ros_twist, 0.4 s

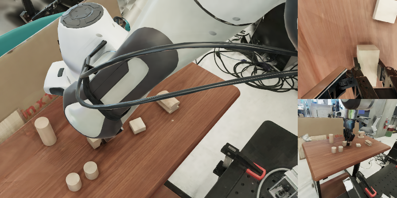R 587 62 22, 1 0 -100, -99 16 -1, 30. Camera 199 333 749, 41 -45 -79, -74 -67 0

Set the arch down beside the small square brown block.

twist: {linear: {x: 0.001, y: 0.001, z: -0.004}, angular: {x: 0.00, y: 0.00, z: 0.00}}
gripper: {position: 0.060}
